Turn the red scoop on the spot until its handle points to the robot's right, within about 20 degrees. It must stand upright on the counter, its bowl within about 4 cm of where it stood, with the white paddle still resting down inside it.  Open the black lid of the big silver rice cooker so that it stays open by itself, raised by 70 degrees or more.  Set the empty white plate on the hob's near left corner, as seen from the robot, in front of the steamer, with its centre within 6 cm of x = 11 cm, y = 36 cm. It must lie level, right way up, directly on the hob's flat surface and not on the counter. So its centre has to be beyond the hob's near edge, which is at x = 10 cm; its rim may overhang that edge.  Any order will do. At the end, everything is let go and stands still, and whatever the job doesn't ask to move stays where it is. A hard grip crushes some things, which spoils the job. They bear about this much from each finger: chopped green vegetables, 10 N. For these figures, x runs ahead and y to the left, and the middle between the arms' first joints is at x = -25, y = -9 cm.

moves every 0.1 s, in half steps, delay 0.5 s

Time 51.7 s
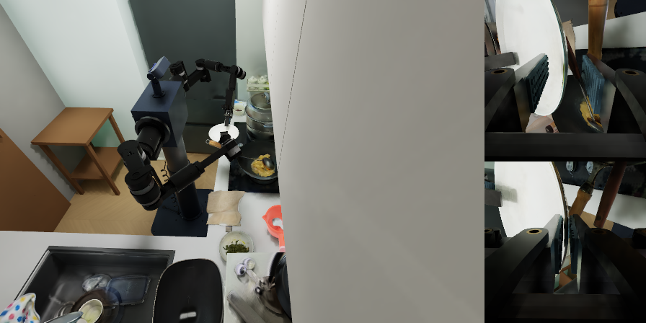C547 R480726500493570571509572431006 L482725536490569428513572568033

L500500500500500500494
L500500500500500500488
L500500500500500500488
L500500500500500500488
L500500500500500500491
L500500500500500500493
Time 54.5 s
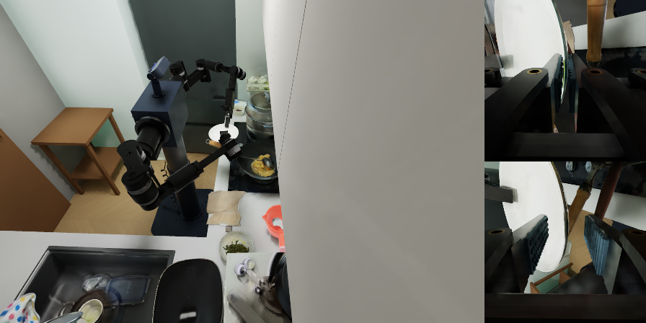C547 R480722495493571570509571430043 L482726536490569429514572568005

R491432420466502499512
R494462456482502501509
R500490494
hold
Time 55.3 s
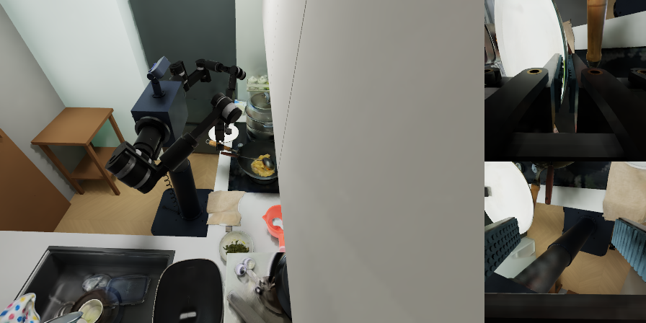C547 R478696465494592539503539408082 L482726536490569429514572568005

L511512522496498504500
L518524545494496504500
L523536569490492506500
L523550591488488508500
L520564611488486510500
L511574630488484510500
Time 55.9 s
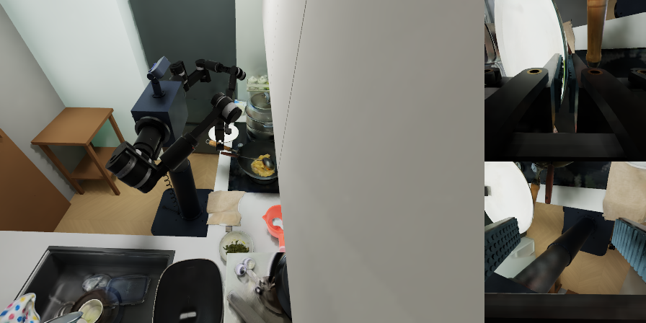C547 R478696465494592539504539408082 L482726536489569428513573568005

L497584646490480506500
L482588657494478504500
L466586667498476504500
L448578670502476502500
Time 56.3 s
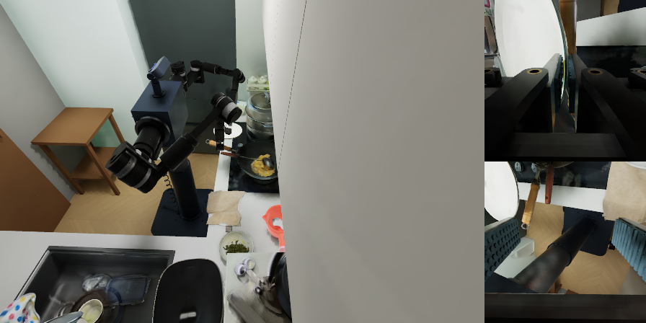C547 R478696465494592539504539408082 L487735553490562422506578562005

L436568667508478502500
L428556657512482502500
L423542643514484499500
L427526625514486497500
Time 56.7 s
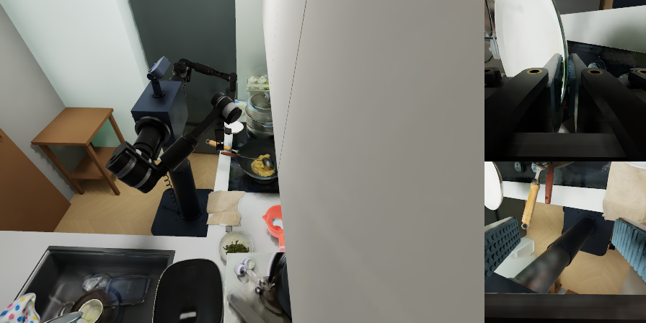C547 R478696465494592539504539408082 L486751580498557418497582557005

L434514603512490498500
L451508574510494500500
L472504541506496502500
L489500514
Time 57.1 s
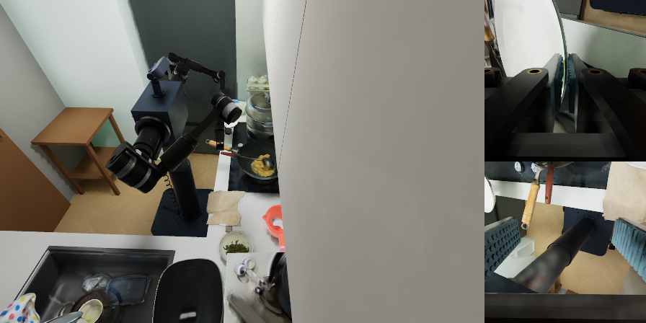C547 R478696465494592539504539408082 L474765616510560421489580559005

L496498502
hold
hold
hold
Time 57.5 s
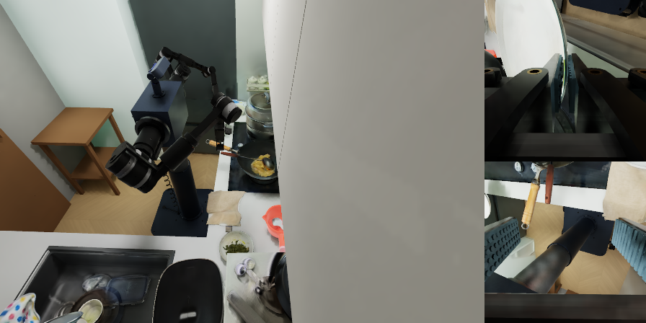C547 R478696465494592539504539408082 L460770639517567428485574566005

L510506500500496498500
L540524504498486496500
L567546518496472496500
L577566531498464500500
L566578542500462504500
L546576542502466504500
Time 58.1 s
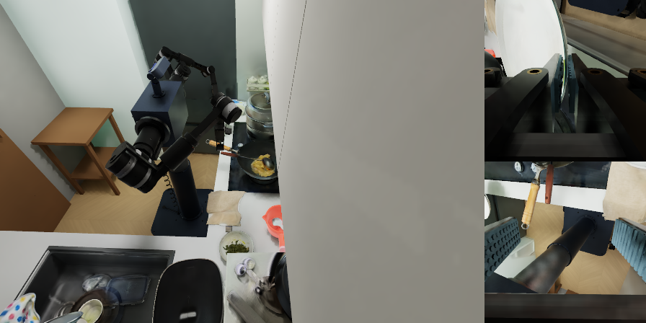C547 R478696465494592539504539408082 L459770640518568429484573566005

L521554531502476504500
L506520512500492502500
hold
hold
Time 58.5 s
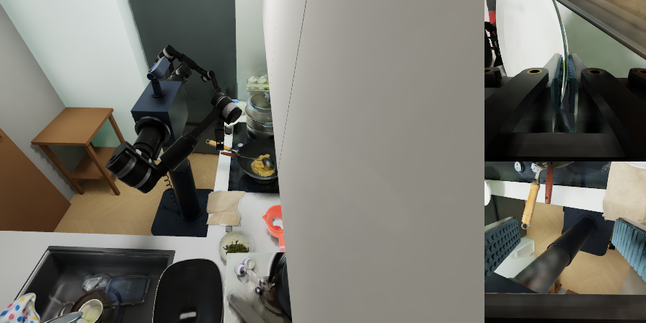C547 R478696465494592539504539408082 L474780645535567434472575560005

hold
hold
L508506494
L518510487
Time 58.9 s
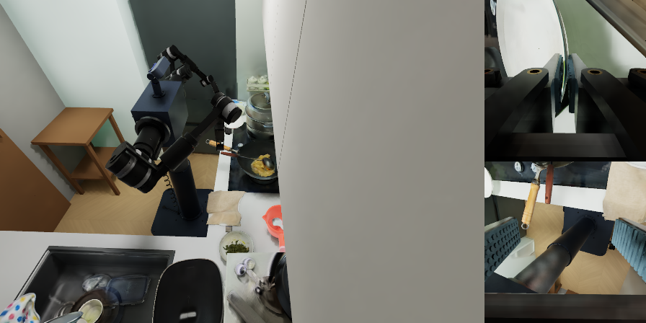C547 R478696465494592539504539408082 L478789651542568440462573557005

L521512485
L521512485
L521512485
L518510487
L512512492
L510516496
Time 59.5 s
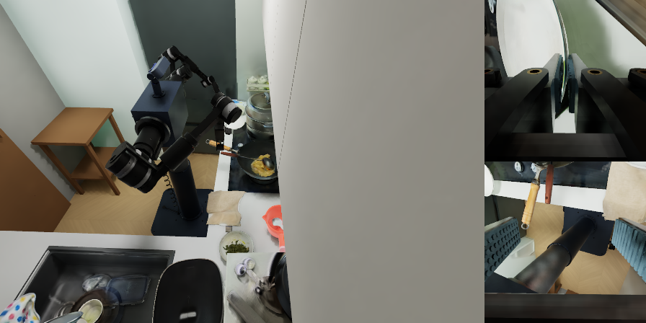C547 R478696465494592539504539408082 L480791649542568440462573557005

L504514496
L500512498
L500508500500498500516
L500502500500498500516
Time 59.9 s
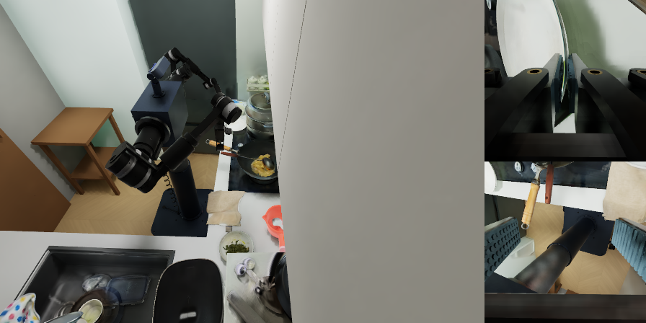C547 R478696465494592539504539408082 L484793647542568440462573557005

L500500500500500500512
hold
hold
hold
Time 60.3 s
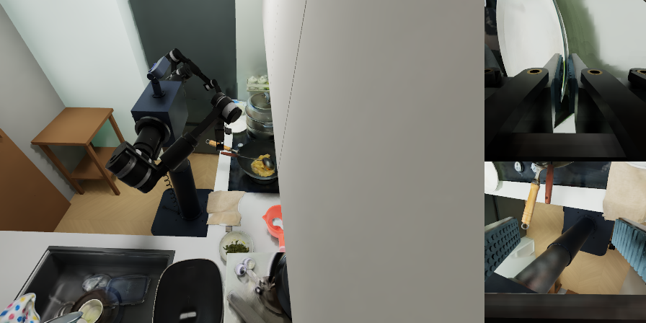C547 R478696465494592539504539408082 L486796646542568440462573556006

hold
L489474518500500500505
L475448535500500500505
L475436539500500500515
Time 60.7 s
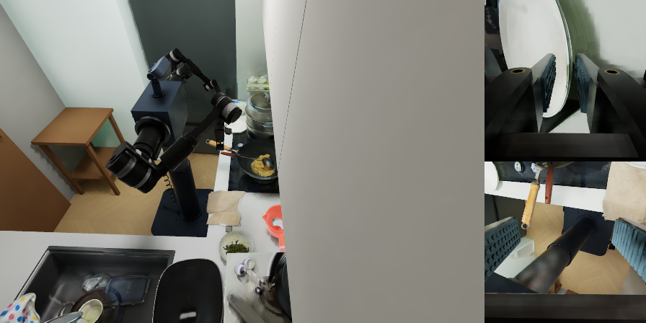C547 R478696465494592539504539408082 L486796646543568440462574556019

L479432533500500500513
L483430531502500500519
L483428531502500500513
L489460518500500500509
L498492506
hold
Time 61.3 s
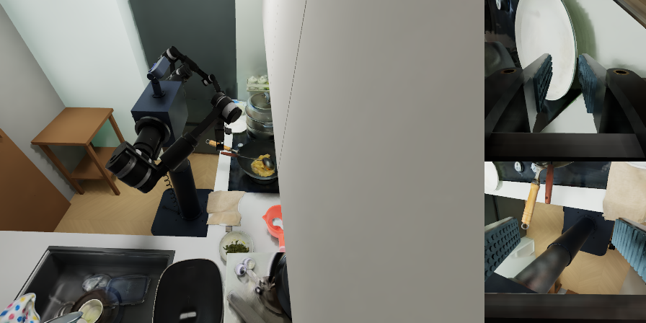C547 R478696465494592539504539408082 L481785652542567439462574556029

hold
hold
hold
R502506494498500500500
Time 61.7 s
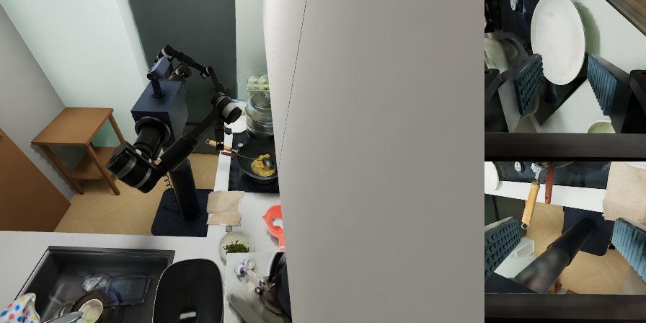C547 R478696465494592539504539408082 L478774657542568440462573556044

R507520482494502498500
R515538463488504498500
R518556443482504501500
R521570427478506501500
R523582409474506499500
R520588393470506499500
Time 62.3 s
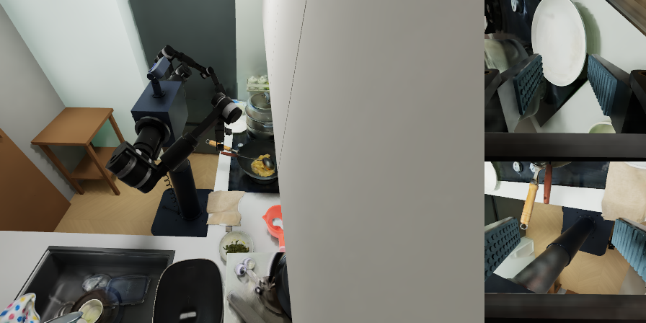C547 R479697464494593537503538407082 L478774657542568440462574556044

R515592379466508501500
R509592368462508501500
R503590358458508502500
R494582352456508504500
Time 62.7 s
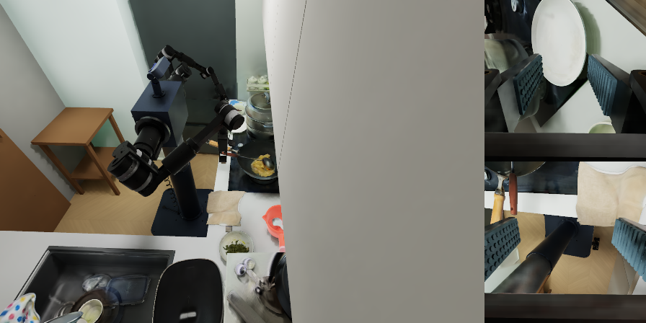C547 R483710451496597523499523403082 L478774657542568440462574556044

R486572346456508504500
R478560345456508504500
R472546349454506506500
R467532355454506506500
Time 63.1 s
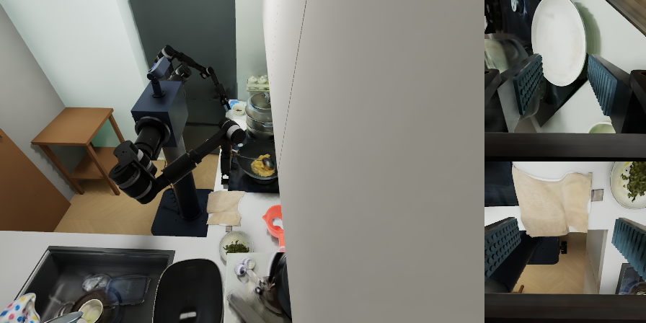C547 R486728428496600500495500400082 L478774657542568440462574556044

R463520363456504506500
R461508371458504506500
R460498385460504505500
R460488399462504507500
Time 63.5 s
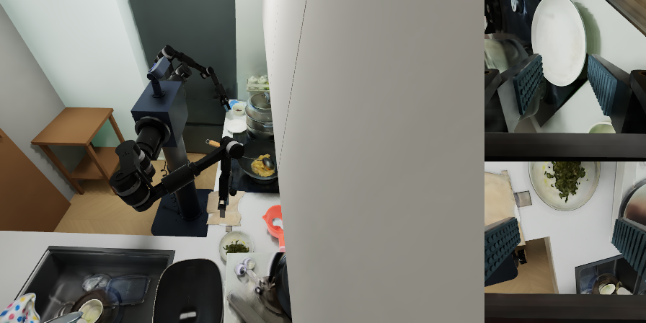C547 R483745390492593463489463408082 L478774657542568440462574556044

R463482415466502505500
R467480429470502503500
R472480443474502503500
R478482457480500505500
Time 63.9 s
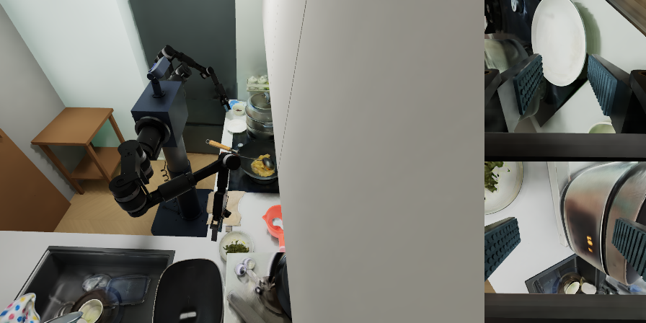C547 R476748364488578438488437423082 L478774657542568440462574556044

R485486469486500503500
R491492484492500500500
R496498494
hold
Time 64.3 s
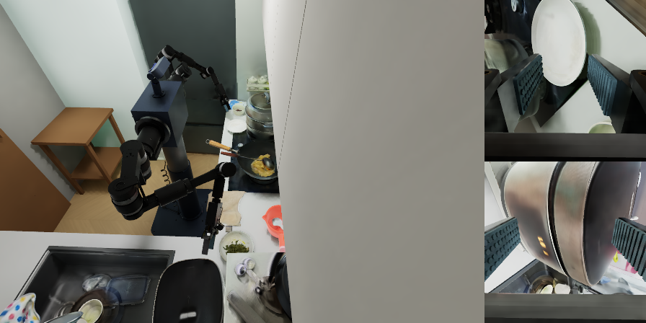C547 R468745345484559421490419442082 L478774657542568440462574556044

hold
hold
hold
R500510492
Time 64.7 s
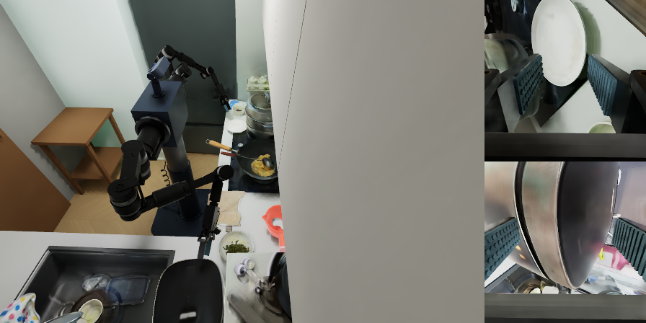C547 R465742338482549415491413452082 L478774657542568440462574556044

R497528476500494500500
R495530472500494500500
R493514484
R498502496
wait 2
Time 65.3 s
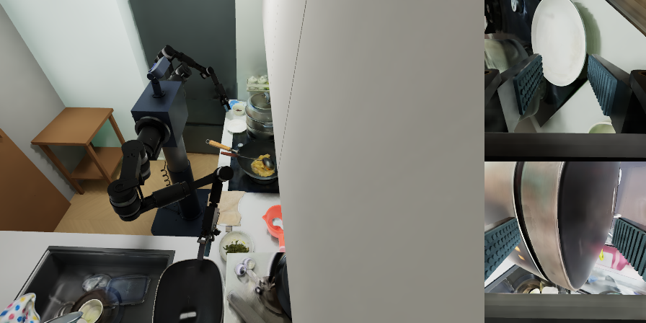C547 R464744337483549414492413452082 L478774657542568440462574556044

hold
R500500498
R500500496
R502500496
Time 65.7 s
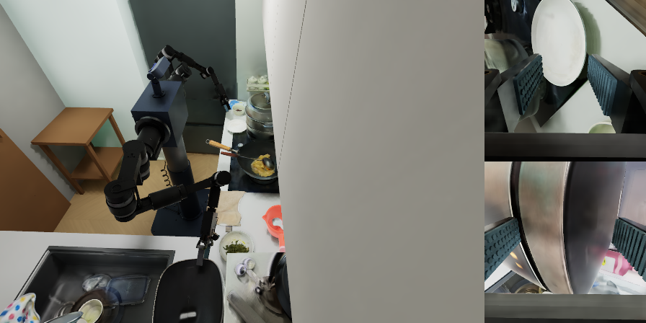C547 R464746334485549414493413452082 L478774657542568440462574556044

R502500496
R500500494
R500500494
R500500496
R500500496
R500500494
R500500500
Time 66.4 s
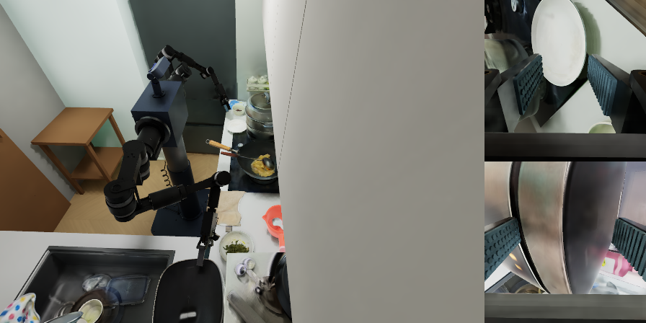C547 R464747333485549414493413452082 L478774657542568440462574556044

R500500500
hold
hold
R500490498
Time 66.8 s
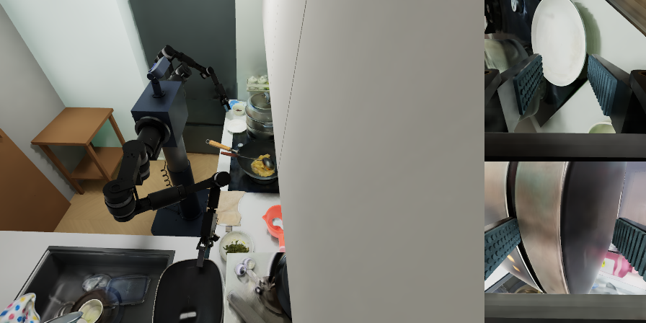C547 R464747333485549414493413452082 L478774657542568440462574556044

R500482498
R500476496
R502474496
R502470496
R500468496
R500482496
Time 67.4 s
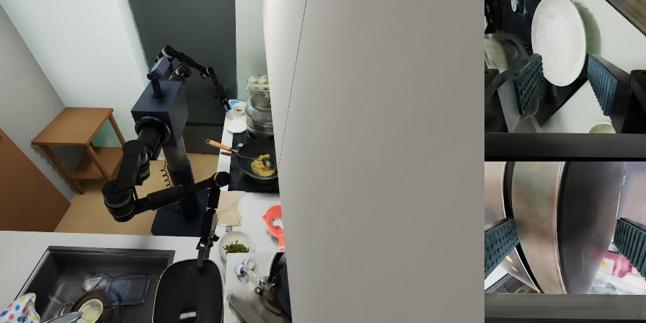C547 R464746332485549414493413452084 L478774657542568440462574556044

R500494498
hold
hold
hold
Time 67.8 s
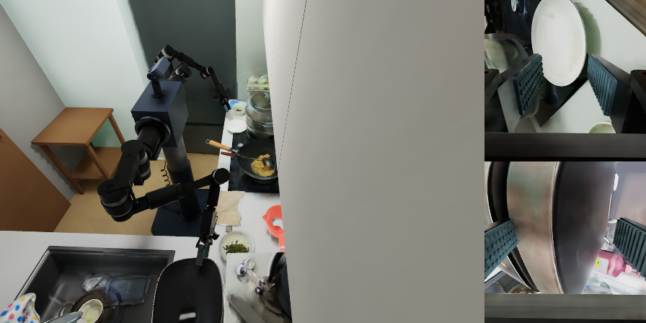C547 R464740332485549414495413451084 L478774657542568440462574556044

R500506490
R497512478
R495516476
R495510484
R498466488504496500500
R501428486508490500500
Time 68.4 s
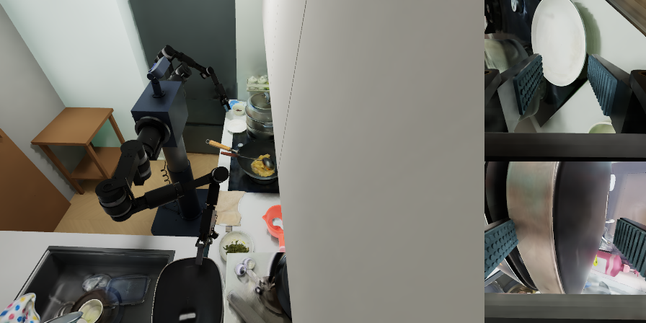C547 R464739331485549414494413451084 L478774657542568440462574556044

R503416478508490498500
R505416472508490498500
R506426458510492496500
R508434444510492496500
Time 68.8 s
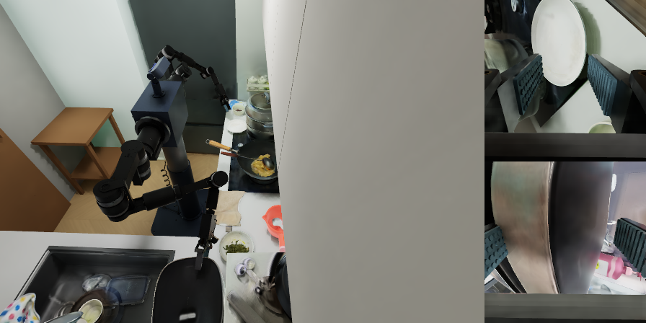C547 R464741328486549414493413452084 L478774657542568440462574556044

R508440436508492498500
R509444432508492498500
R509446430510492498500
R509448432510490496500
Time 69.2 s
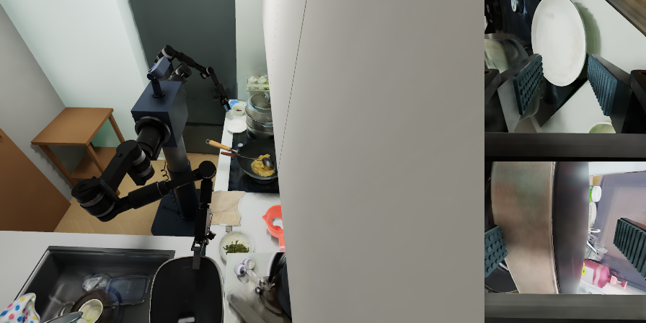C547 R465724323493554416498416446084 L478774657542568440462574556044

R511448432510492498500
R509448430510496498500
R509446432508498498500
R510448434510500500500
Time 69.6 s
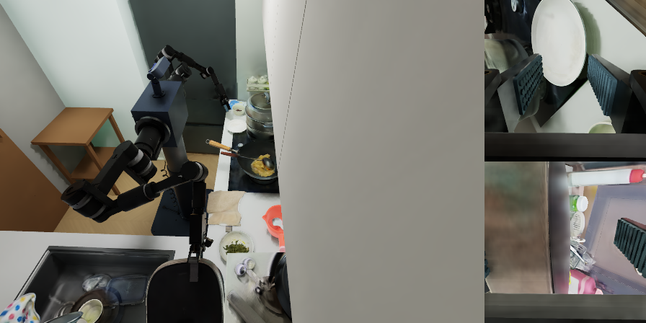C547 R467710308499561421504421439085 L478774657542568440462574556044

R510454444508500500500
R508460454506500498500
R508462456
R508462456504500500500
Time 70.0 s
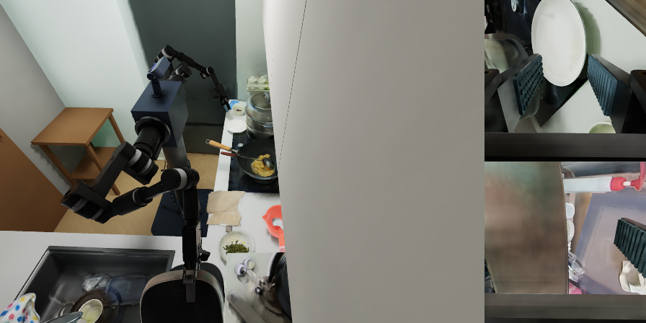C547 R468699293504567426506426433085 L478774657542568440462574556044

R508462456506500500500
R508462456506500500500
R502454502
R498444550
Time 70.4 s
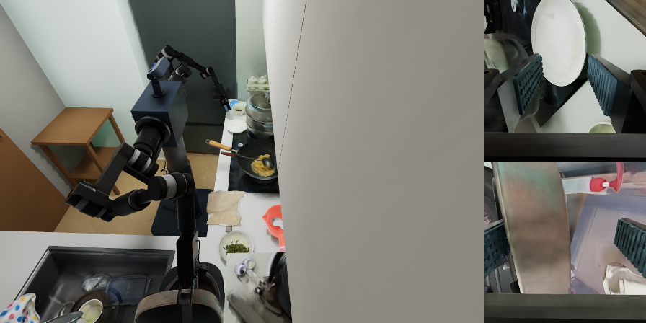C547 R469691282504571429506429429085 L478774657542568440462574556044

R496442564
R496444564
R497468536
R500492508
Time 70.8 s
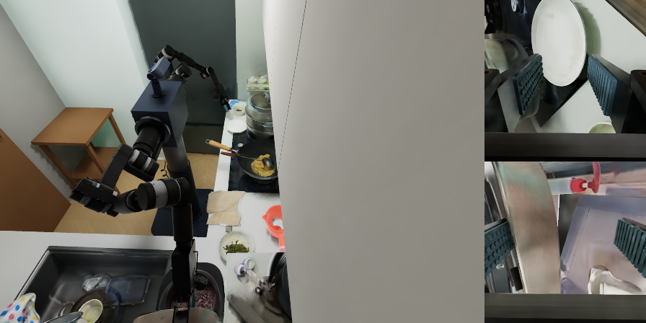C547 R470682272503574432506432427085 L478774657542568440462574556044

hold
hold
hold
hold
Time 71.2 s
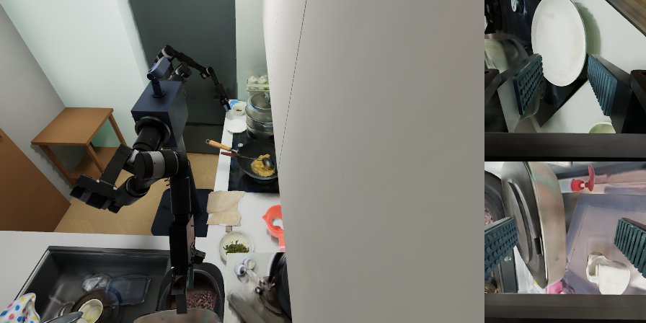C547 R469672284503574433506433426085 L478774657542568440462574556044

hold
hold
hold
hold
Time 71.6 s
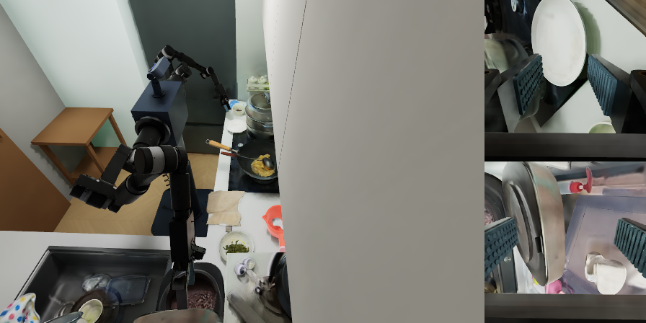C547 R470670285504573432506432427085 L478774657542568440462574556044

hold
hold
hold
hold
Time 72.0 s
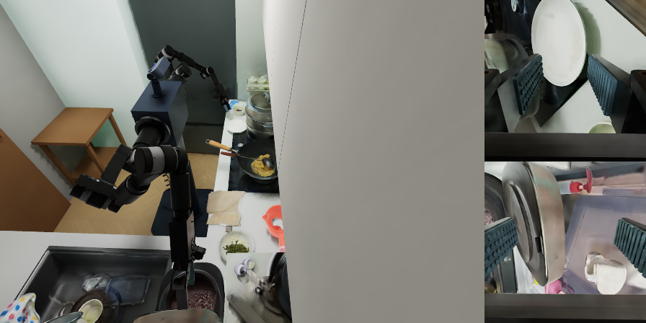C547 R470670285504573432506432427085 L478774657542568440462574556044

hold
hold
hold
hold
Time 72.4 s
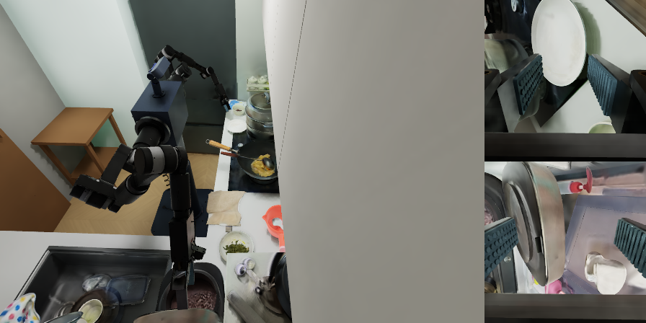C547 R470670285504573432506432427085 L478774657542568440462574556044

done
